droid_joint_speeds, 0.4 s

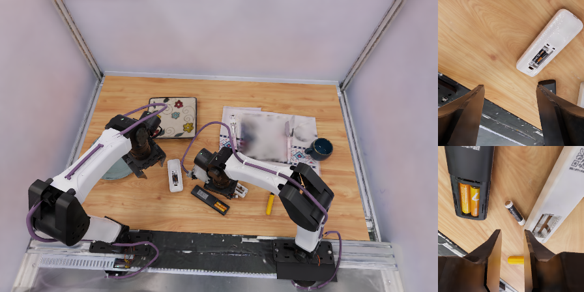R joints 56 107 75 -57 -1 -15, 177 -55 51, 0 2 -100, 95 -32 0, 20. L joints -21 83 69 -72 -9 -66, 224 213 136, 11 12 -99, 71 -70 -1, 58. Camera -106 -17 937, 47 1 -88, 4 -100 1

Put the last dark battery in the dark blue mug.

[0.04, -0.01, -0.08, 0.05, -0.02, -0.63, 0.78, 0.00, 0.00, 0.00, 0.00, 0.00, 0.00, 0.37]
